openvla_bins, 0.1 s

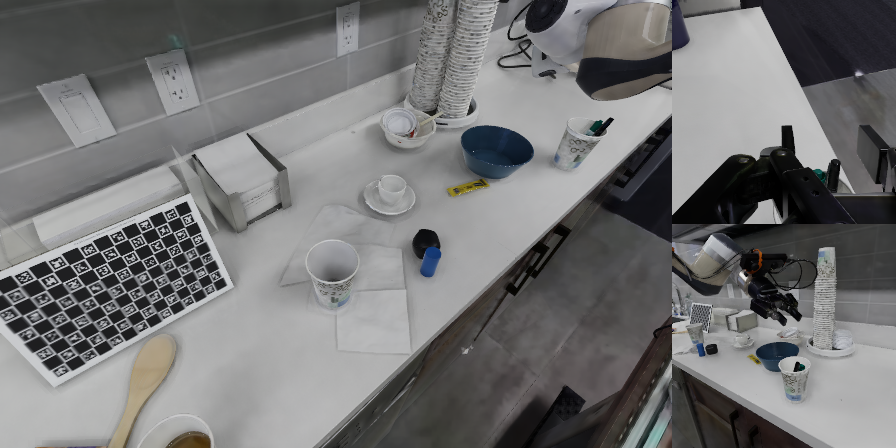R 599 -320 759, 79 5 61, 41 69 -59, 46. Camera 581, 1 -67 -74

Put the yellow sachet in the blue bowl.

128 128 128 128 128 128 134
